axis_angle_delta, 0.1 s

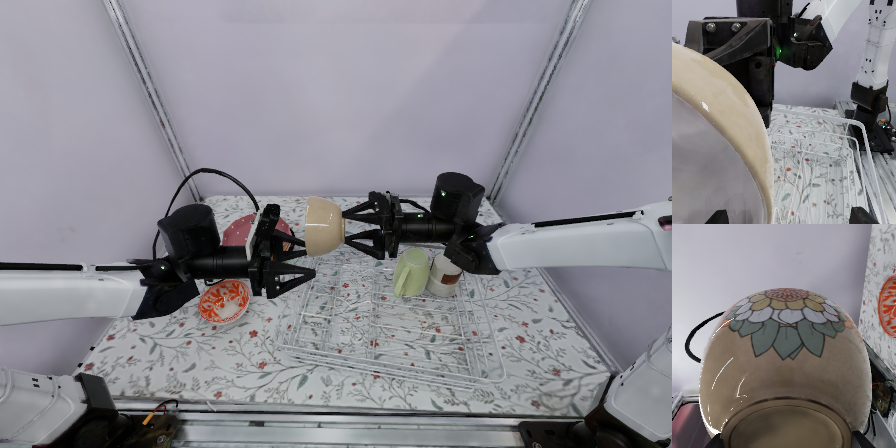R 272 -7 264, 1 100 -1, -2 -1 -100, 60. L 209 67 241, 9 -99 -7, -99 -9 7, 59. Camera -93 8 579, 77 2 -64, 2 -100 -1

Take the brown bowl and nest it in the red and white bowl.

right position: 0.0 0.0 0.0; gripper: 1.9
left position: 0.9 -0.7 1.9; rotation: -0.47 -0.79 0.39 4.1; gripper: 6.0
